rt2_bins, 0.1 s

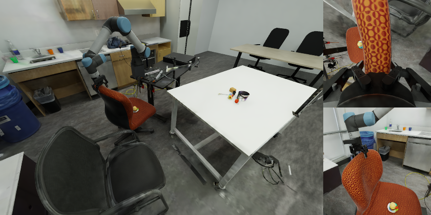R 437 -528 935, -7 16 -98, 37 -91 -17, 85. Camera 1599 -573 1545, -66 40 -63, 52 86 0

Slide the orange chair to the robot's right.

0 137 133 128 128 128 140 0
